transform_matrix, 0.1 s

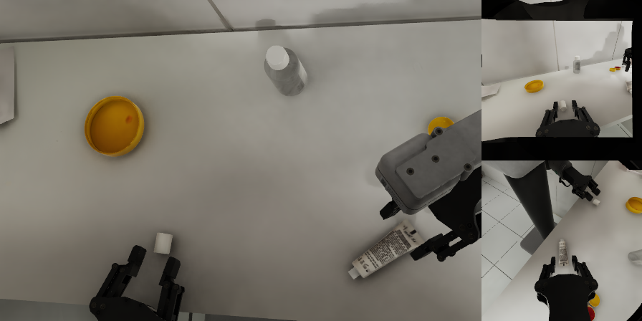R 245 -164 54, -44 60 -67, 80 60 1, 39. L 202 91 31, 96 -24 -11, -24 -97 -1, 33. Camera 160 -194 701, 21 28 -94, 7 -96 -27
right matrix: -0.411 0.799 -0.439 0.245 0.531 0.601 0.597 -0.164 0.741 0.012 -0.671 0.054; gripper: 0.039
left matrix: 0.108 -0.243 0.964 0.202 -0.037 -0.970 -0.241 0.091 0.994 -0.010 -0.113 0.031; gripper: 0.033

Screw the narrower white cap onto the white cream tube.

right matrix: -0.412 0.799 -0.438 0.245 0.531 0.601 0.597 -0.164 0.740 0.013 -0.672 0.054; gripper: 0.040
left matrix: 0.096 -0.232 0.968 0.206 -0.027 -0.973 -0.230 0.093 0.995 -0.004 -0.100 0.035; gripper: 0.032
